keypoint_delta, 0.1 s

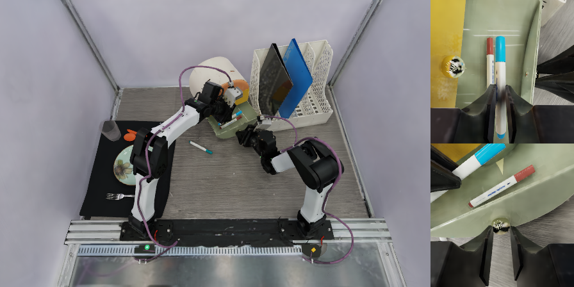R 86 899 566, -42 24 87, 83 49 27, 22. L 36 838 614, 65 65 40, 54 -2 -84, 12. Camera 963, -3 87 50, 100 3 0

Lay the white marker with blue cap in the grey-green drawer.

R500500500519511506481489494 L501534502494498511507498491
